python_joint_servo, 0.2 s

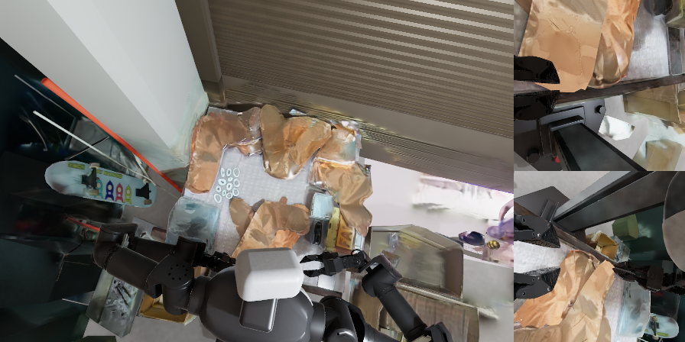R joints 56 -73 -17 -129 -13 -12 62, 130 -179 142, -28 71 -65, 93 36 0, 29. L joints -52 78 -121 -147 11 32 -8, 65 98 42, -6 -58 -81, -99 14 -2, 8. Camera 145 32 1368, 29 6 -96, 20 -98 0
right.servo_j([0.970, -1.270, -0.293, -2.250, -0.229, -0.205, 1.085])
right.gripper.move(0.029)
left.servo_j([-0.899, 1.361, -2.106, -2.568, 0.187, 0.557, -0.134])
left.gripper.move(0.008)

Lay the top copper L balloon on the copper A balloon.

right.gripper.move(0.030)
left.gripper.move(0.030)
